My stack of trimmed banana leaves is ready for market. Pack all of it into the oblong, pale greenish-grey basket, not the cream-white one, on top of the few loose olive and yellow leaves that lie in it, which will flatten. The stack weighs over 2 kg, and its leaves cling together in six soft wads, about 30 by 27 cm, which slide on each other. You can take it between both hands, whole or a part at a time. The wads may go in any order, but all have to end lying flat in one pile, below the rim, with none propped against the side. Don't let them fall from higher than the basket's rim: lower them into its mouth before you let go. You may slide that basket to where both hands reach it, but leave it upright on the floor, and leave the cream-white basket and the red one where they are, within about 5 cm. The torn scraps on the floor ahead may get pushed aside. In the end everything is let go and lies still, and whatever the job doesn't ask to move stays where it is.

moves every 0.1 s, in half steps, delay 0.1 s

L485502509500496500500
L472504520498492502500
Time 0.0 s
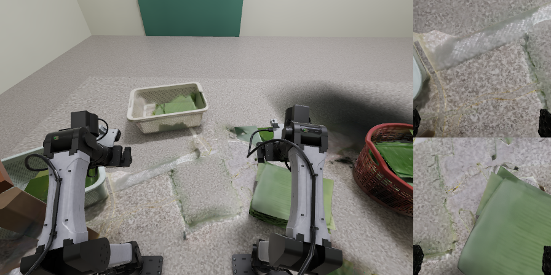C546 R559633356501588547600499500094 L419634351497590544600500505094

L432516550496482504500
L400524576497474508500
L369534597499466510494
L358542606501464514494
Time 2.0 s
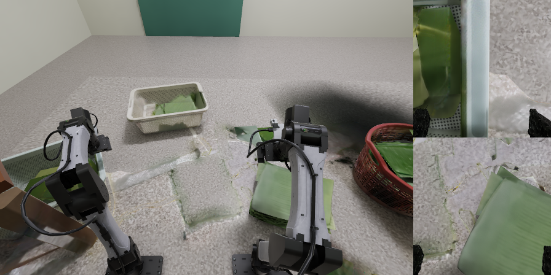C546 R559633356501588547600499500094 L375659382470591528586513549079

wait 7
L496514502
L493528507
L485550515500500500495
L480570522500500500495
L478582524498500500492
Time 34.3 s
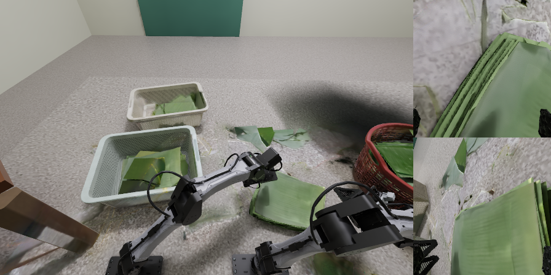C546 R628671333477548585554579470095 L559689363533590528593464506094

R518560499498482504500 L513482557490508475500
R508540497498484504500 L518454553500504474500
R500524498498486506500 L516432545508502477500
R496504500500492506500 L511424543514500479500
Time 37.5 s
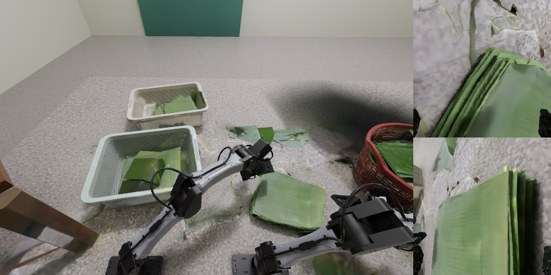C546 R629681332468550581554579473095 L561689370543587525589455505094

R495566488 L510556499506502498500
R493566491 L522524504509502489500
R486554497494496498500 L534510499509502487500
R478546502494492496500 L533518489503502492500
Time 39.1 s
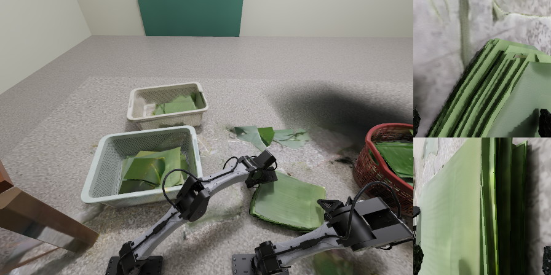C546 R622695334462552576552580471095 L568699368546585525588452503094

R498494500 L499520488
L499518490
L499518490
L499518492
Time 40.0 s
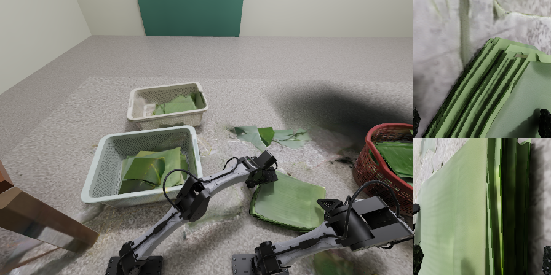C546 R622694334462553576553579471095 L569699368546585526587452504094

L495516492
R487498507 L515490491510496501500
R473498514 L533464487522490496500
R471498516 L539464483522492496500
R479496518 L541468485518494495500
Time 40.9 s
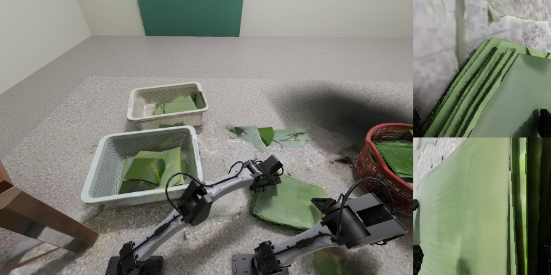C546 R617695336462555575557577472095 L570698367540584536590456503094

R435484517496502546500 L621420412490528449500
R419476519495502559500 L643404386487536437500
R406466524495504569500 L656406363478544432500
R394456527496504577500 L668406338468554426500
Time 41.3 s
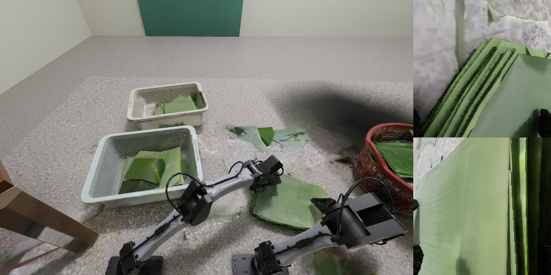C546 R617695336462555575557577472095 L570698367541584536589455503094

R400444530502506576500 L663336359477558414500
R411430535506508576500 L659266381484562399500
R411416539510510575500 L657254383486562401500
R409406541512512577500 L653246387490560402500
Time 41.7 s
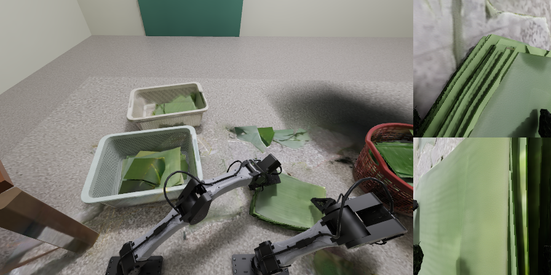C546 R617695336462555575557577472095 L570698366545584530588452502094

R395394541513514581500 L644232388498554404500
R383382541513514583500 L634216391502552406500
R365368539513514585500 L614206395505548407500
R355362538513514587500 L598196396507546407500
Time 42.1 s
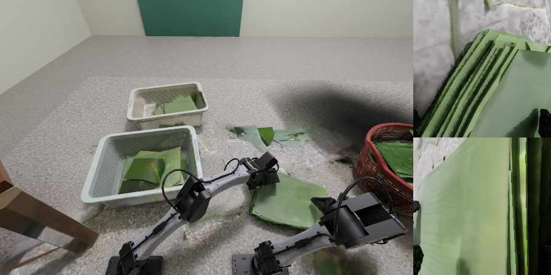C546 R616692336464556575559576472095 L569698366548584525587451501094

R351366538513514591500 L592188398509546407500
R353368540513514591500 L596186402511546407500
R373382540513514589500 L619192406512546403500
R387392541513516589500 L633202407514546403500
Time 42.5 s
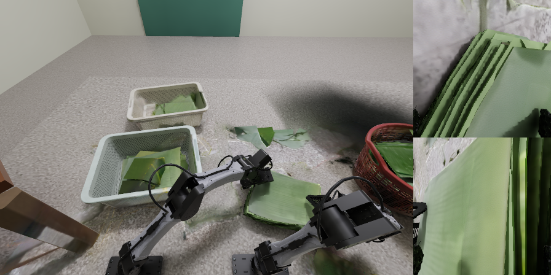C546 R608685335463556575559576472095 L561694365546586523588452503094

R397402540513516591500 L641212408514544403500
R399408538513516591500 L645216408514544403500
R399408540513516589500 L645216408514544403500
R401408540513514589500 L645214408514544403500
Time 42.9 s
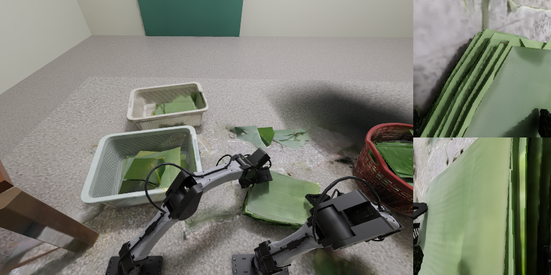C546 R608685335463556575558576472095 L561694364546586523588453503094

R401408540513514589500 L645214408514544403500
R401406540513514589500 L645212408514544403500
R401406540513514589500 L647212408514544403500
R399402542515516589500 L641210408512544403500
R399398544515516589500 L637208409512542405500
R398390550519518587500 L627196414512540405500
R398382554523520584500 L618184416513538407500
R388364559525520586500 L604168419513538407500
R380354560525518588500 L594158422513536409500
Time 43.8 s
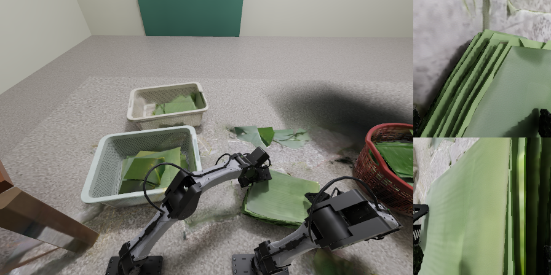C546 R606682337465555576558577472095 L559691366545586523588453504094

R373342562525514586500 L584144425515536407500
R364334561527514586500 L576136428517536406500
R354318562527510584500 L563126431519536406500
R348304560529506582500 L551120434519536406500
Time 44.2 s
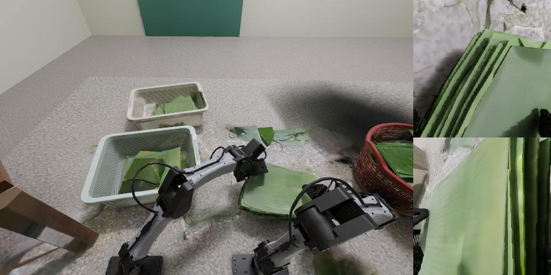C546 R599668343466552578561576476095 L550677369545586526588452507094

R334292561529498582500 L533122435521534408500
R324280558529492582500 L519128436519534410500
R308276554528482580500 L501138436521532412500
R293276545530476576500 L489148435521532414500
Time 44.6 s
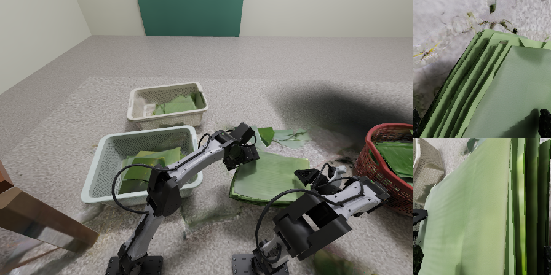C546 R586650350463551578564575482095 L536659374544585529587451512094

R278294536526468574500 L472178432522530418500
R268306529524460572500 L463206433520528422500
R263340525519450567500 L459248437522528424500
R263372519515442561500 L461290441522528426500
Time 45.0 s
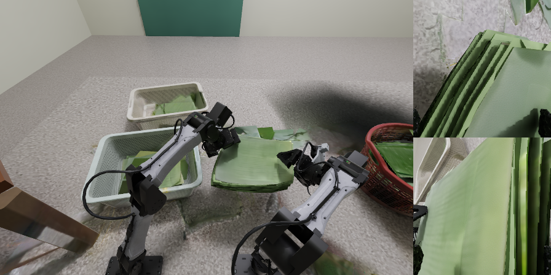C546 R566636356454548575565576491095 L514644377541584535585451518094

R262396515511440557500 L466324447524530426500
R264408511512438553500 L473336460530532427500
R266402513518440551500 L476340472536532429500
R264388513524440548500 L478338482540532429500
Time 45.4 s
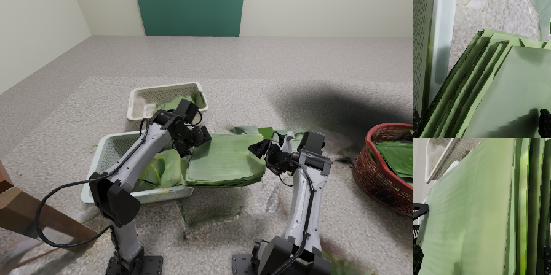C546 R537637363442552563564577495095 L483646376534588534583455532094

R263368519532440548500 L477338484543530430500
R259350521536440549500 L474342482541530435500
R253340524538438551500 L476350480539528437500
R250336530540438553500 L478360476535528439500
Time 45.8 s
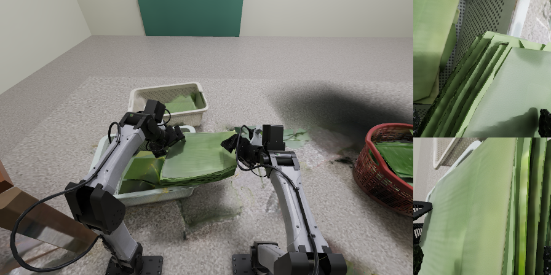C546 R512637370436552556563578499095 L457646380531587539580454539094

R245324528543438555500 L482364473533528439500
R243306523549438558500 L488364475533528441500
R244296516551440562500 L498368480533530441500
R246294508553440564500 L505372490534530443500
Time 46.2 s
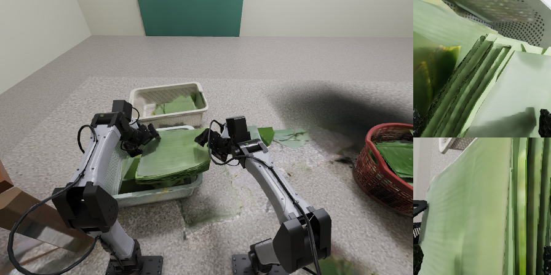C546 R490639377432554550562578501095 L434645381527586543576454546094

R255296498553440566500 L518382499534530443500
R260298487552438568500 L528394502530530443500
R271298476550438568500 L542400499530530443500
R277292468550438568500 L552396498530528445500
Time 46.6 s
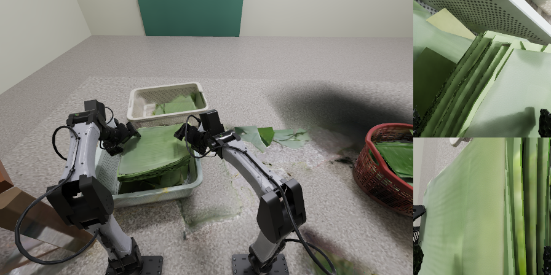C546 R470640385429553546562579504095 L415646385525585546574453549094

R290292457550438568500 L566390495530528445500
R299294446546440569500 L576386494530528445500
R314300437541440567500 L592386493530528445500
R322306430539440565500 L600388492530528445500
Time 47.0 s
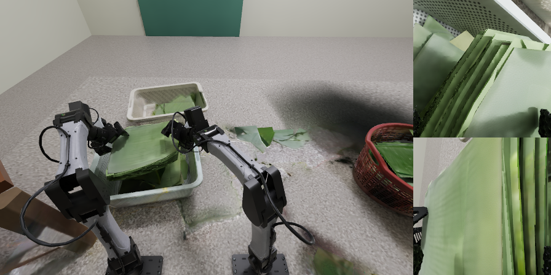C546 R459640389427552544561579508095 L403647386523585548572452550094

R335308425537442565500 L613388489528530446500
R345310420537442563500 L623388488528530446500
R355312415537444563500 L631388485526532446500
R361312415537444563500 L637388485526530446500
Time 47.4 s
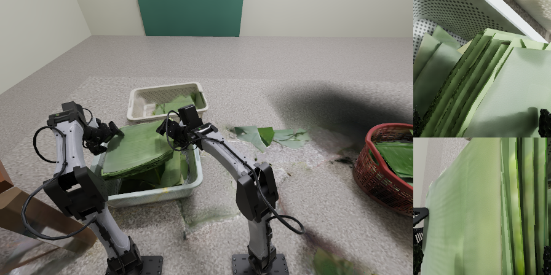C546 R455640391426552543561579508095 L399647387523584549571452551094

R361312415537444563500 L637388485528530446500
R361312415537444563500 L639388485528530448500
R361312415537444563500 L637386485528530448500
R361312415537444565500 L637388485528530448500
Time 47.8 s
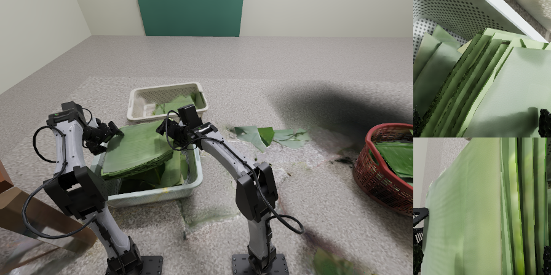C546 R455640390426552543561579508095 L399647387523584548572452550094

R361312415537444565500 L637388485528530448500
R361312415537444565500 L637388485528530448500
R359322415539442563500 L639396487528530446500
R357332415543440563500 L640404489530530445500
R353352417545436561500 L644424490530532443500
R347372418549432558500 L646442492529534441500
R343396418551426556500 L646450492530534443500
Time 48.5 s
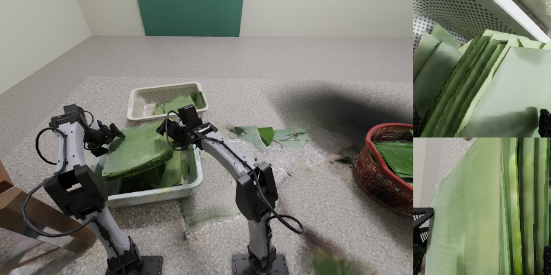C546 R455642390427553543562578508095 L400655387526585546570451551094

R337408419553422556500 L646444494534534443500
R333414419555420556500 L642446499534532445500
R331414417553418556500 L639446503534532445500
R329410415553418556500 L637446507532532443500
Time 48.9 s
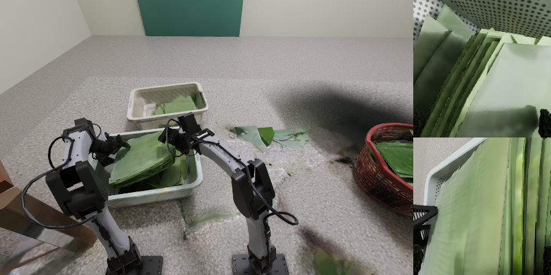C546 R455657392429559540568573513095 L401672386530586541568451554094

R327408414551416558500 L633450511529532441500
R326406412549416558500 L633450513527532440500
R326406410545418559500 L632456516525532438500
R328394405541420561500 L634446515525532438500
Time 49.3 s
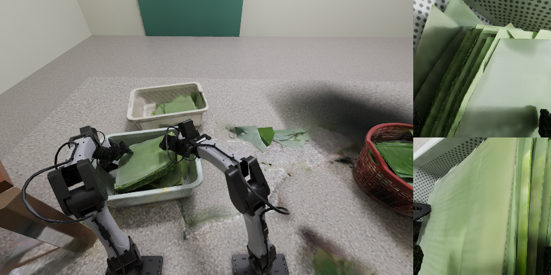C546 R454666393430561538570568520095 L401680386531586539569451553094

R328378405539422563500 L634430515527530440500
R328358405537424567500 L632414516527528442500
R330348403536426569500 L632410514525526440500
R330344403536426569500 L631408512523526440500
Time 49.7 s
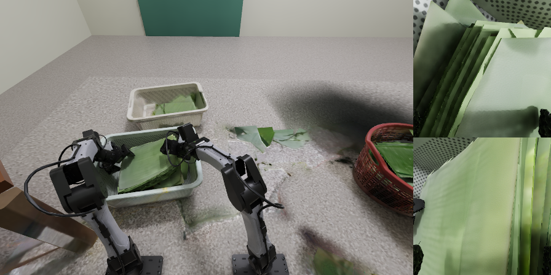C546 R454671393431562537572566522095 L401683387533586540570450551094

R330344403534426570500 L631406510523524440500
R330342403534426570500 L631406510523524440500
R330342403534426570500 L631406510523524440500
R330342403534426570500 L631406510523524440500
R330342403534426570500 L631406510523524440500
R334352407530430568500 L629410510521524442500
R338362411527432566500 L623412510522524444500
R345378416525436562500 L617416511520522446500
